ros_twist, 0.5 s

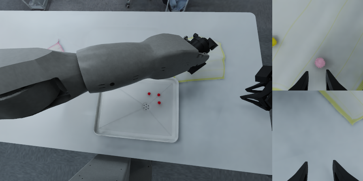R 419 -523 118, 18 24 -95, 79 -61 -1, 34. L 567 -346 36, 24 -30 -92, -77 -64 1, 23. Camera 323 -145 541, 19 8 -98, 8 -99 -7

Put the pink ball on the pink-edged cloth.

right_twist: {linear: {x: 0.000, y: 0.000, z: 0.000}, angular: {x: 0.00, y: 0.00, z: 0.00}}
right_gripper: {position: 0.034}
left_twist: {linear: {x: 0.002, y: 0.000, z: 0.002}, angular: {x: 0.00, y: 0.00, z: 0.00}}
left_gripper: {position: 0.022}
